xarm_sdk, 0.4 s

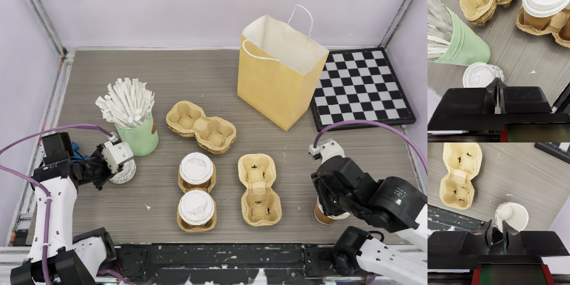R 120 -241 157, 56 11 -82, 35 -93 11, 24. L 225 278 106, 52 -57 -63, -83 -50 -24, 2. Camera -176 23 951, 49 0 -87, 0 -100 -1
right.set_servo_cartesian([120.0, -240.8, 156.8, 172.2, -34.1, 25.2])
right.set_gripper_position(233)
left.set_servo_cartesian([224.8, 277.7, 106.3, -159.0, -47.6, -75.1])
left.set_gripper_position(24)

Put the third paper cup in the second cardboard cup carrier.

right.set_servo_cartesian([121.1, -239.1, 140.9, 172.4, -34.5, 24.7])
right.set_gripper_position(232)
left.set_servo_cartesian([224.7, 277.7, 106.3, -159.2, -47.6, -75.0])
left.set_gripper_position(12)
